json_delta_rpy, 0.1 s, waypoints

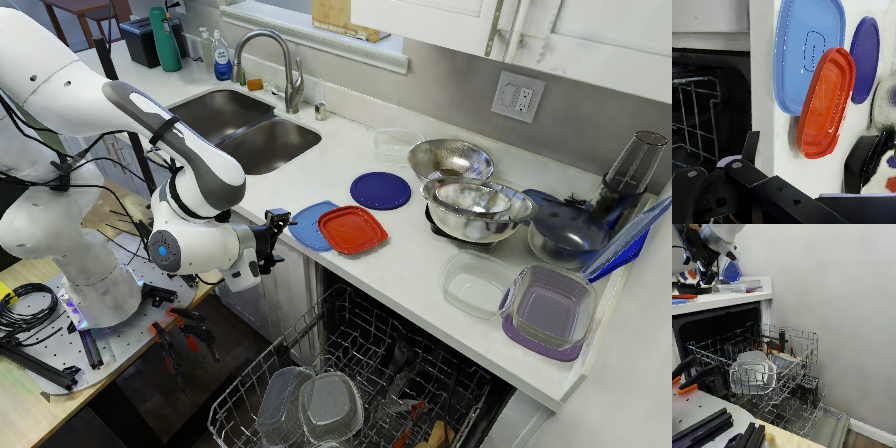R 365 289 112, 2 81 -58, 3 58 81, 88. Camera 838 -208 776, -42 61 -67, 83 56 0

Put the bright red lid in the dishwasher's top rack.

{"arm": {"position": {"x": 38.3, "y": 64.7, "z": -30.0}, "rotation": {"roll": 5.6, "pitch": -0.8, "yaw": -1.8}}}
